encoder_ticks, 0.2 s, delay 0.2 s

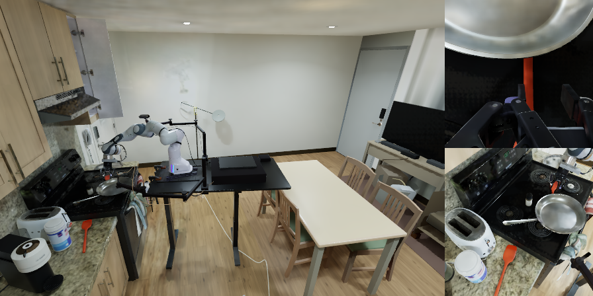R joints -35 76 29 -65 1 123 33, 692 -79 113, -2 57 -82, 86 43 27, 45. Camera -328 1776 1212, -6 -91 -40, -100 6 0
1649,2911,2378,1313,2063,3451,2428,45

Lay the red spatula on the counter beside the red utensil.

1657,2931,2374,1336,2061,3447,2419,32
